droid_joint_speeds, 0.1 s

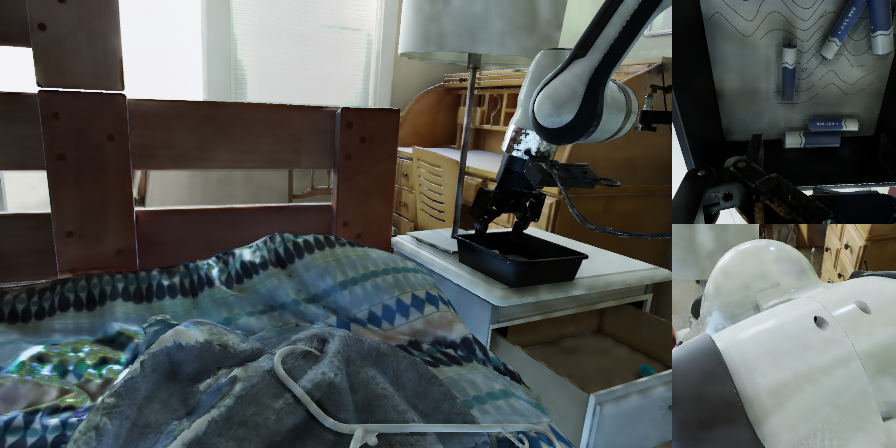R joints -20 35 4 -121 -5 168 14, 598 -163 121, 20 -3 -98, 43 90 6, 86. Camera 280 671 359, 63 -73 -25, -75 -66 4

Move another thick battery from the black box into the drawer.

[0.02, 0.11, -0.02, 0.07, 0.00, 0.05, 0.00, 0.03]
